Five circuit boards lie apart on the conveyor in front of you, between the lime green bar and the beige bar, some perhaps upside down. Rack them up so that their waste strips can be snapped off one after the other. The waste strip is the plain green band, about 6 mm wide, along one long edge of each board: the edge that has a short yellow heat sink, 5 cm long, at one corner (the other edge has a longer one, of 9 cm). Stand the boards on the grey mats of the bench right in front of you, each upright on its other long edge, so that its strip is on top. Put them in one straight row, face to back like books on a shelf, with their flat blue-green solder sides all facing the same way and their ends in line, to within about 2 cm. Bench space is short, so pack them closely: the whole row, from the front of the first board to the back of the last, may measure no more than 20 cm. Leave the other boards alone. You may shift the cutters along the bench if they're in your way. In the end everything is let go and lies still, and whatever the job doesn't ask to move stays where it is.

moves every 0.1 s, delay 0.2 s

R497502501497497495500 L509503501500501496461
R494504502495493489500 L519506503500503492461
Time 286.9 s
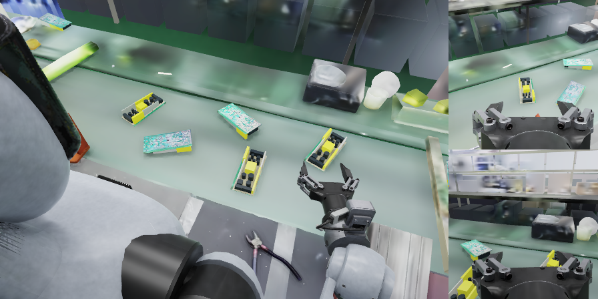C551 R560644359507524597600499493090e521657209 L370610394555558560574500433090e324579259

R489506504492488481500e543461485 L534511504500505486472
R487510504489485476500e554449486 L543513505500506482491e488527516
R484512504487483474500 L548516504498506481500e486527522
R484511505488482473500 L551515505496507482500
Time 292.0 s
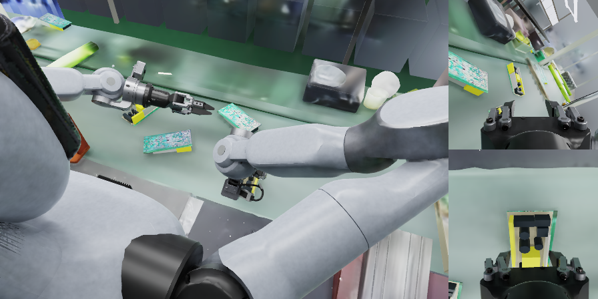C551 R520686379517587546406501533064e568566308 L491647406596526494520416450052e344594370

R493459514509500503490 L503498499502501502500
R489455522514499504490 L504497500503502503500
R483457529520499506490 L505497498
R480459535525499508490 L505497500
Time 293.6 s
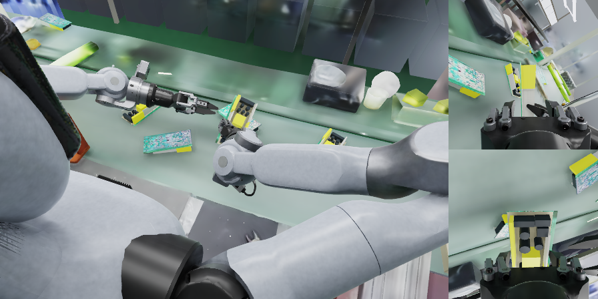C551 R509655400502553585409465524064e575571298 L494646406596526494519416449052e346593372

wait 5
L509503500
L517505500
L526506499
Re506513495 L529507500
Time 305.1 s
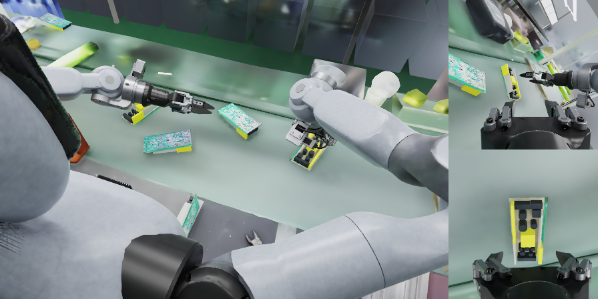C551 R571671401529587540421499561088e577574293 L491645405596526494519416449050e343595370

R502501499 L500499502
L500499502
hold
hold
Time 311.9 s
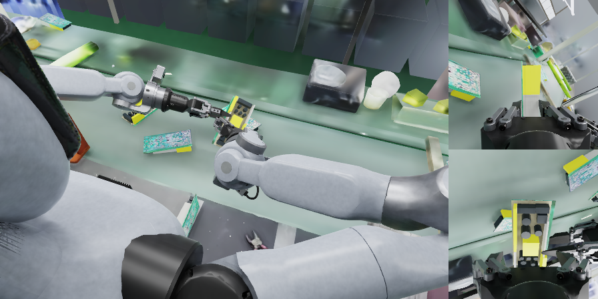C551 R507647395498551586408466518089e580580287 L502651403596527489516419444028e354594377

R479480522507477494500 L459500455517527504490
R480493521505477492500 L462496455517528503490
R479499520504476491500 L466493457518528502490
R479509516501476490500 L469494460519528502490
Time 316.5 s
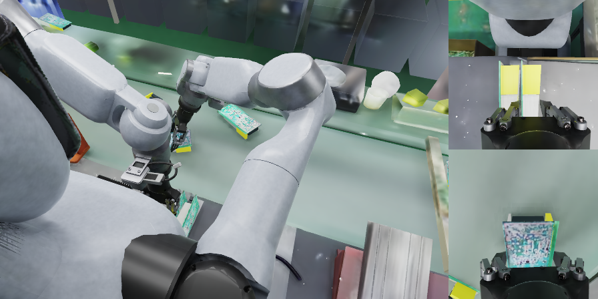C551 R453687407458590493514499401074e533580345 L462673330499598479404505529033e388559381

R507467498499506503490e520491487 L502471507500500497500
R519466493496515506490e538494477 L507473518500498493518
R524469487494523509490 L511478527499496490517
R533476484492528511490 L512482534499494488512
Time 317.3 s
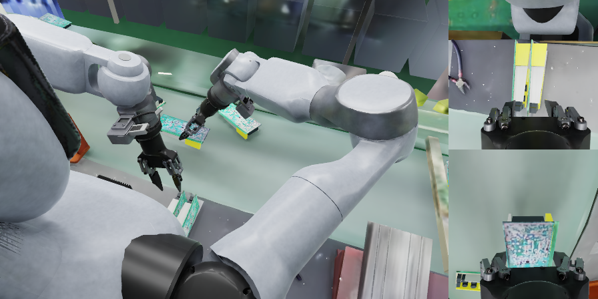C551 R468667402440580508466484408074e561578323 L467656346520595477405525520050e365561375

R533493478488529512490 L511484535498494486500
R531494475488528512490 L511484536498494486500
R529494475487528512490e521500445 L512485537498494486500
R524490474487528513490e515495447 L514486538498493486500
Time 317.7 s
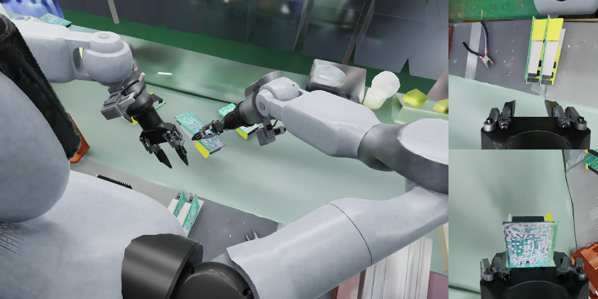C551 R482663394433570524435460435074e575580302 L471650360541588476411544510050e351570371

R523488476487528512490 L517486539498493486500
R516486475487526512490 L521489537499494486500
R511483476488524511490 L523491536499495487500
R504487482492515508490 L517496524498497491500
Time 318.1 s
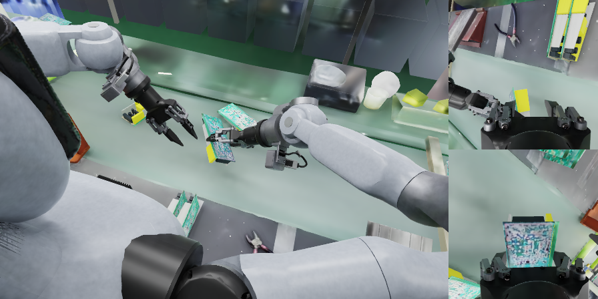C551 R492659386434564539425440472074e581581282 L477644373558579478420560502050e345575368

R500491488496507505490 L511498515499498495500e503511505
R499496494498503502490 L505499505e501508503
R499498498e499495498 L502499501
hold
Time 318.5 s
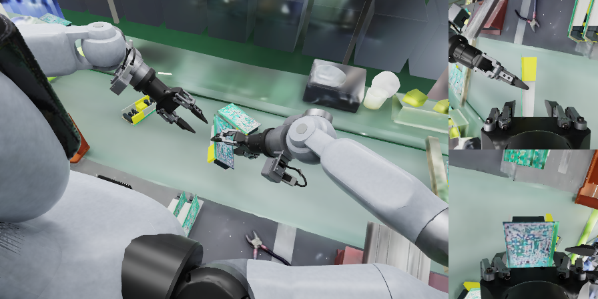C551 R496654379437562547430429499074e583582267 L484642384570569481429570496050e346579370

hold
hold
hold
L506506499
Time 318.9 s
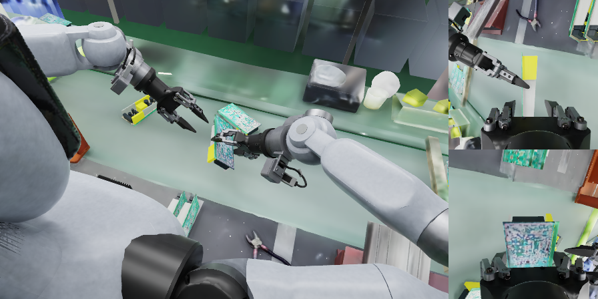C551 R496654379437562547430429500074e583582267 L484642384570569481429571497050e346580371

L513511499
L518517497
L520520497500501500500
L514516497
L508510498
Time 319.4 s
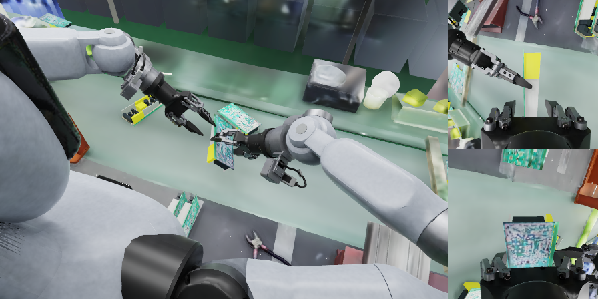C551 R495654379437562547430429499074e583581267 L490646384570569481430571498050e350581374

L503505500500500500460
L501503499500500500460
L500501500499500500462
L501500499499500500475
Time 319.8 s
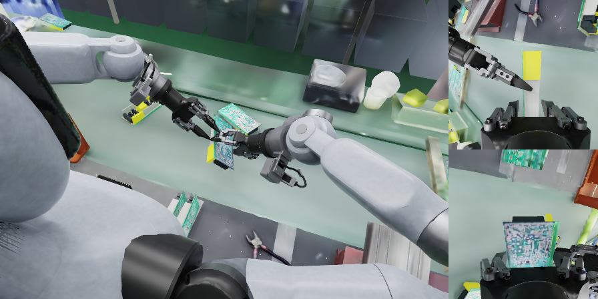C551 R495654379437562547430429499074e583581267 L493650384570569481429571498032e354582376

L501500500499500500475
L501500500500500500475
R500500500500500500516
R500499500500500500516
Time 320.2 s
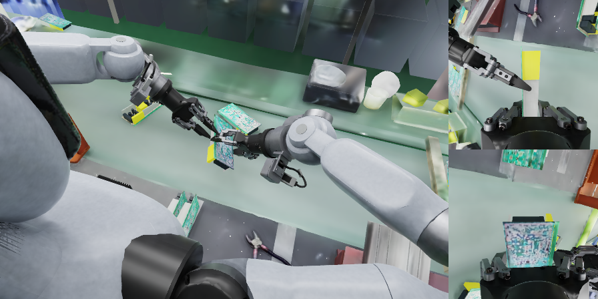C551 R495654379437562547430429500074e583581267 L493650384570569480429571498026e354582376

R504495497500500500514
R510492493500500499505 L499499499
R517488496502500498500 L493499497500501502490
R521487499503499497500e499497484 L487499494500502504490
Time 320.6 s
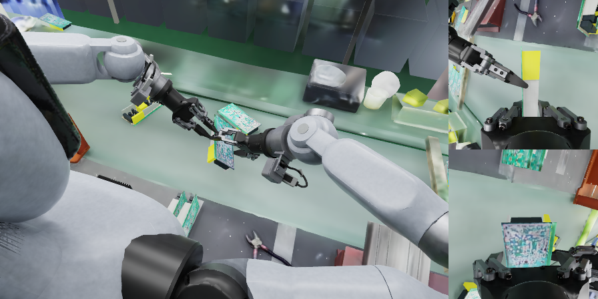C551 R496653378437562547430429499088e583581266 L493650384570569480429571498026e354582376

R522496518506496493500e498487508 L469497486501504510490
R523508536508494489500 L453495478502507516490
R520518549508490484500 L447491470504510519490
R518523556509487482500 L444491466504512520490
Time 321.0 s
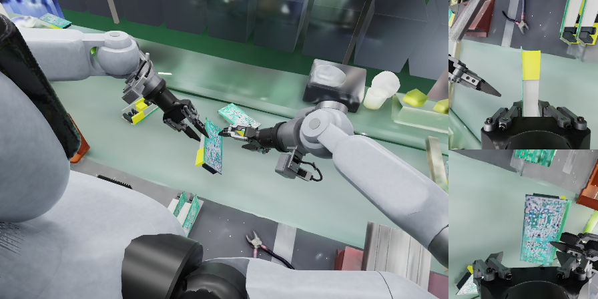C551 R503650382439563548425435490089e582579266 L484650380560577478421562501026e352579374

R514524561509484480500 L446499461505513522490e498484493
R515527562507483478500e472477576 L449508460506512523490e507483499
R513525563505482476500e462474578 L463521453506512521490
R517526562504483474500 L472533452506510520490
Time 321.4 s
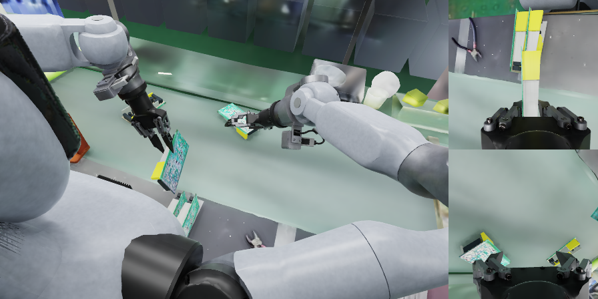C551 R507657400446571544416456468089e579573287 L463649368533591475408537515026e349572370

R515523556502485476500 L484540451503507516490
R513522549500488478500 L494539454501504510490
R511513534500493485500e458489540 L498528466499502506490e532494512
R509508520500497491500e469489524 L499517478499502503490e521494506
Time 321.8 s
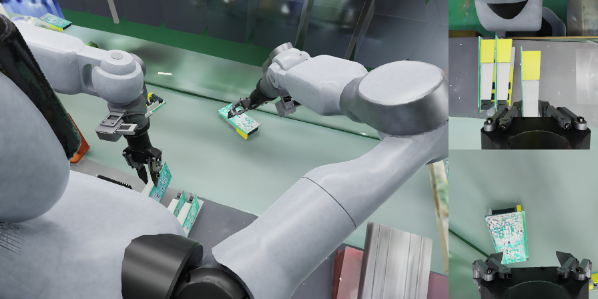C551 R510668426464586535420491441089e560565319 L452662347504598480404509528026e362565376

R513503510500499494500 L499507493
R507501505 L498502497
R505500502
R503501501
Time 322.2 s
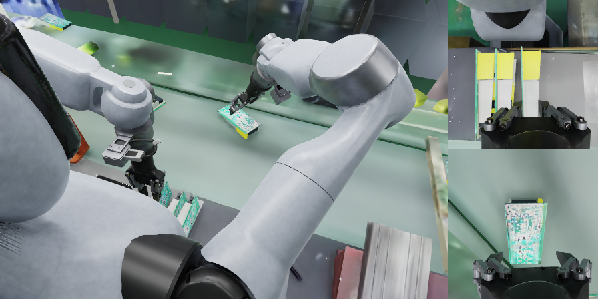C551 R512671433472590532423499436089e549562329 L453668340500598479405506530026e370564379

R503501501
R503501501
R503500501
R502500501
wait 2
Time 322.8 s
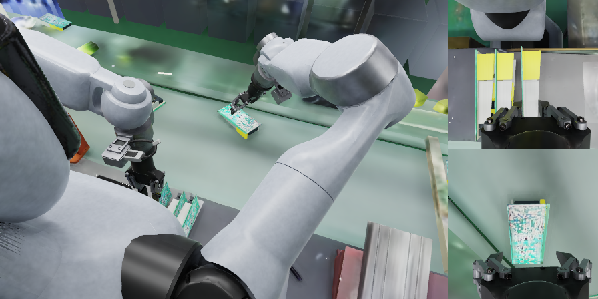C551 R513671433472590533423500436089e549562329 L452668340500598479405506530026e370564379

hold
R501508499 L505506498
R502516498 L509511496
R502526495 L508510497
R502530496499501500500 L505508499
R499529499 L503504500
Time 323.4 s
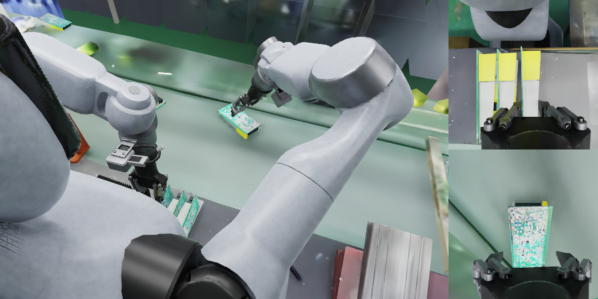C551 R513675434473590534423500436089e549565330 L454671338499598480405505530026e374564380

R495525504 L501501501
R495516504e493507508
R497508502
R501503501500500500460 L501500501501499500514
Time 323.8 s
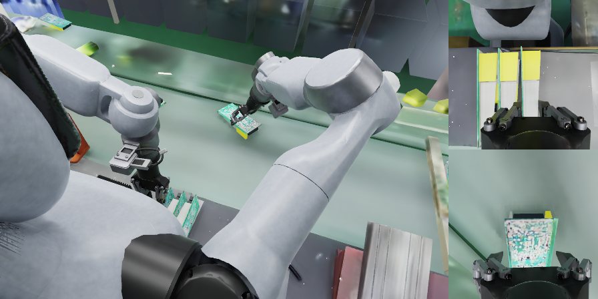C551 R513685434473590533423500437089e548570333 L455673338499598480405505530026e376565381

R500501501500500500460 L501500501501499500505
R499501499500500500460
R499501499500500500460
R499501499500500500460
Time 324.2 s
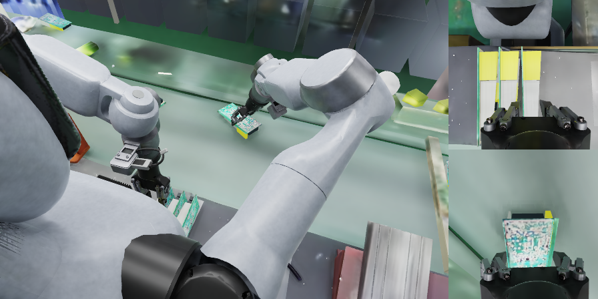C551 R512686435473590533423500437074e547571334 L455673338499598480405505529032e376565381

R499501499500500501460
hold
R499494499 L500493500
R499486499 L499485500
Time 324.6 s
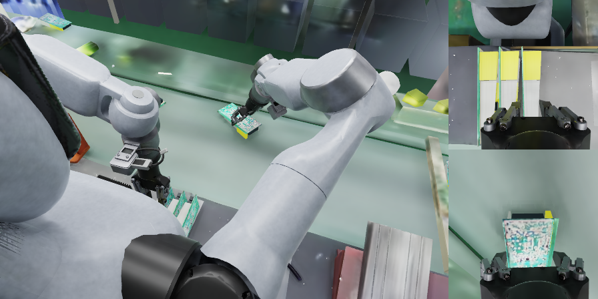C551 R512686435473590533422500437074e548570333 L455673338499598480405505529031e375565381

R498471494500502503490 L503475506500499497500
R497460490500504505490 L507469512499498494500
R492458472499510512490 L519470528499494488519
R485460457498514519490 L530473542498491483520
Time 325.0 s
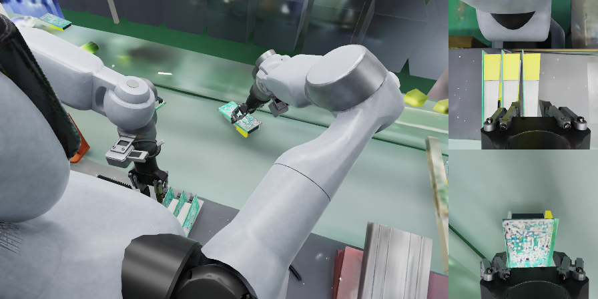C551 R512680432471590533421497439074e550567329 L455666339501598479404507529031e371563378

R482468441496517524490e538482441 L534474552497489478514
R478472435495519527490e536488436 L535474556496488476500
R479478430493520526490 L533475556496488476500
R478480431492520526490 L532476557496489476500
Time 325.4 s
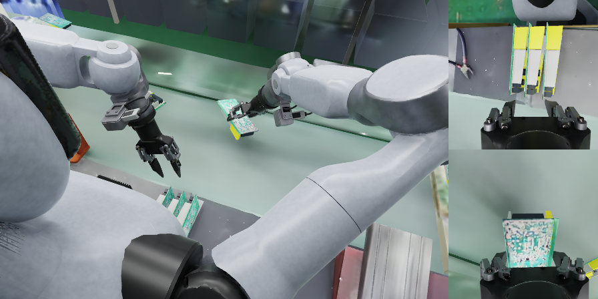C551 R508665414455580538413470460074e564561310 L467654356530593478407534517050e356568373

R473478437492518524490 L529479553495490478500
R473479442492516521490 L526482550496490481500
R479483460495510515490 L517489534497494487500
R486489476497505509490 L509495520498497493500e498514502
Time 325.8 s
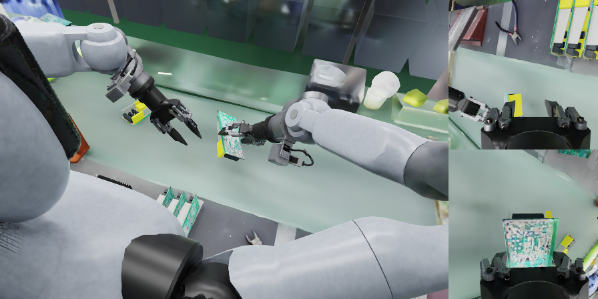C551 R500658388441567545422438491074e576563283 L481644377562576479423563502050e347577370

R494493492500502504490 L504498510499498497500e499510501
R497495499 L501499504
R499496501 L500500502
R499497501
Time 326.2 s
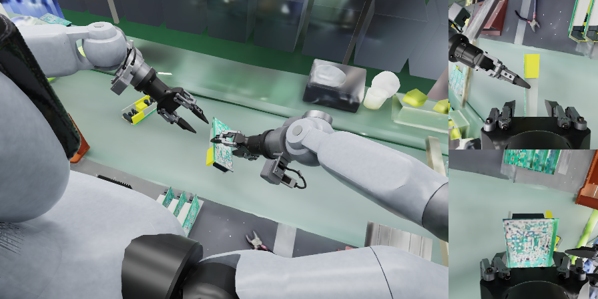C551 R495655379437562547429429499074e579567271 L485642384570569480429571497050e346581371

R500497501
R500497502
R500498501
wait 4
L506506499
L511512497
L515518493
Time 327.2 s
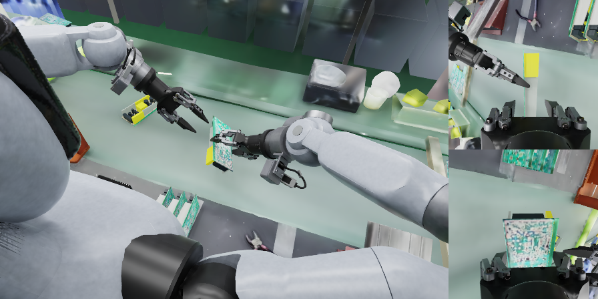C551 R495654379437561547430429499074e579567271 L485642384570569481429571497050e346581370

L517522493
L513518494
L507512496
L503505499500501501460
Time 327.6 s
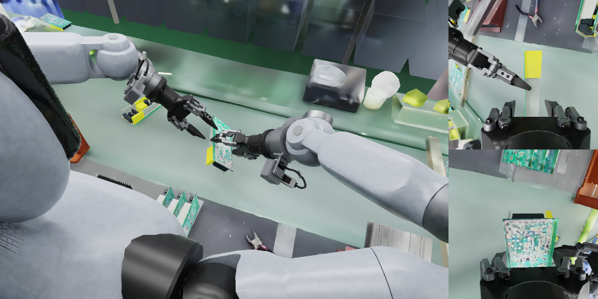C551 R495654379437561547430429499074e579567271 L491648383570569481430571497050e351583374

L500503498500501501460
L499502499500500500461
L500500498500500500475
L500500498500500500475
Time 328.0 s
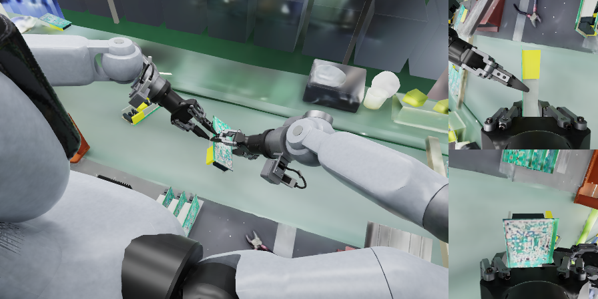C551 R495654379437561548430429499074e579567271 L492650383570569481429571497026e353583376

L500500498500500500475
R500500500499500500516
R500500500499500500516
R504495497500500499514
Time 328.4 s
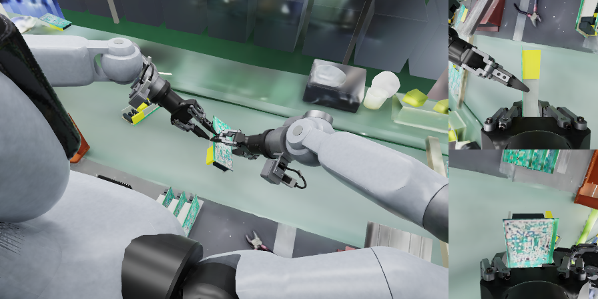C551 R495654379437561547430429499074e579567271 L492650383570569481429571497026e353583375

R508492494500500499505
R512488490 L496498499501501501490
R514486488498501501500 L492498497501502503490
R507487495496504502500 L475496490502505508490
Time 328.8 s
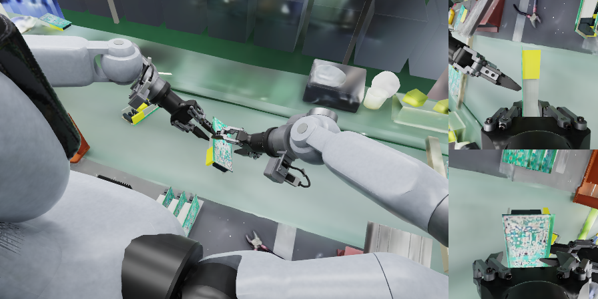C551 R497652378437562548430429499089e579567268 L492651382570569481429570497026e353583375

R499491501495505502500 L461493484503507513490
R492495504493505502461 L451489481504509516490
R489496506491506503461e491474520 L446489478505510517490
R488495508490506502472e489472524 L445491477506510517490
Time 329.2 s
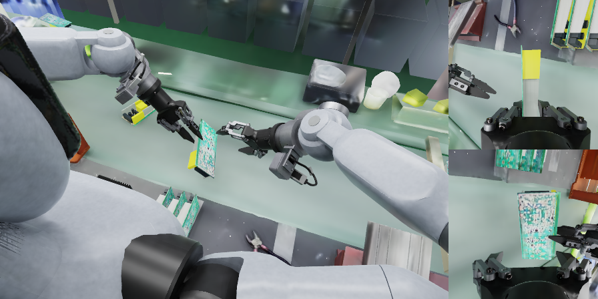C551 R499646377438562547432427508084e579567263 L479649377556580478419559505026e349579372

R491497509490506502491 L444495474505510518490
R489495509490505503500 L448505471505510519490e495490493
R488496508488505503500 L452514469505509520490e502489497
R487495508488504504500 L465526463503507518490
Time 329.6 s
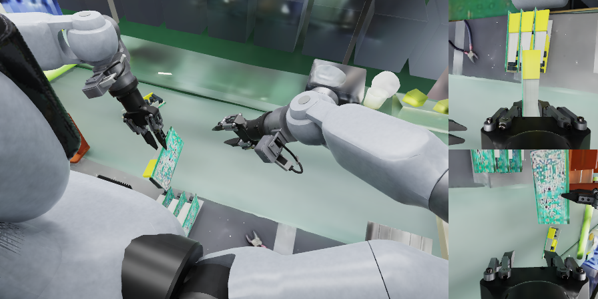C551 R494644380439566544438426524051e575557272 L456647367530593478408534521026e345572367

R488494508488503504500 L475536460502505516490
R490495506489503504500 L486540459500503512490
R490495506490502504500 L495539459498502508490e532490517
R494498503493501502500 L499527470498501505490e526489512
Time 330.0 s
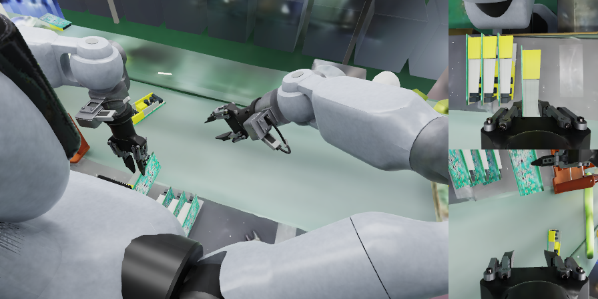C551 R489641383436568536445427541051e570550282 L444658353505598481405511529026e350568370

R497499503497500501500 L497516483499501503490
Re503506502 L500507494
Re504506501 L499504497
hold
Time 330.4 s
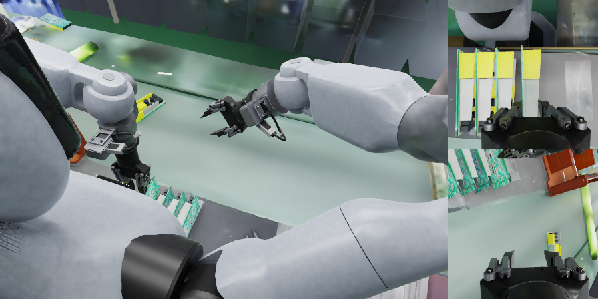C551 R486640384435569532448429548051e567547286 L444667344500598480405506530026e358566374

hold
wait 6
L505505499501499500490
L510511498
L507511497
